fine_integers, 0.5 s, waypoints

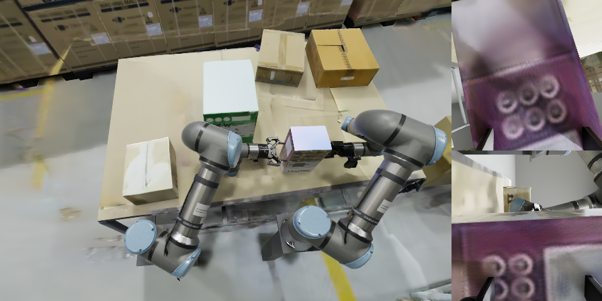R 390 -501 164, 6 100 -1, -2 1 100, 88. L 398 -339 161, 2 -97 -25, 96 -6 29, 88. Camera -160 -6 1236, 48 -2 -87, -8 -100 -3
39002,-50122,16380,441,21831,21705,8760,39787,-33854,16142,15297,11482,-8726,8760

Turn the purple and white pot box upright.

39047,-50101,15300,737,21878,21917,8760,39866,-33841,15087,15292,11723,-8912,8760
